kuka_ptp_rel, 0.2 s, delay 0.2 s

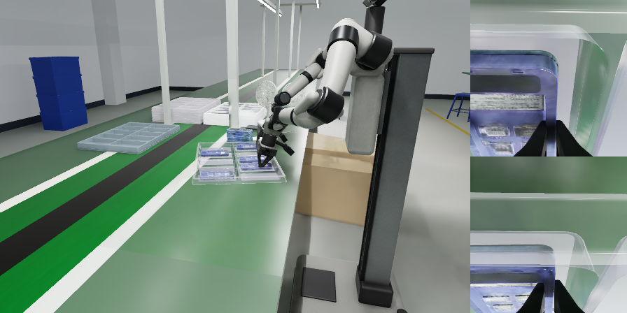R joints -41 59 -72 -101 -104 -24 -20, 417 -196 23, 43 15 -89, -34 94 0, 5. L joints -23 46 -63 -120 -77 -6 -77, 352 67 23, 24 9 -97, -33 94 0, 5. Camera 130 1278 477, 25 -91 -32, -96 -26 0

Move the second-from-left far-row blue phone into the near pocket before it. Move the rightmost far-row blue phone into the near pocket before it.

R: GRIP(20.3)
L: PTP_REL {A1 0.00, A2 0.06, A3 -0.12, A4 -0.10, A5 -0.20, A6 0.09, A7 -0.09}
L: GRIP(20.4)
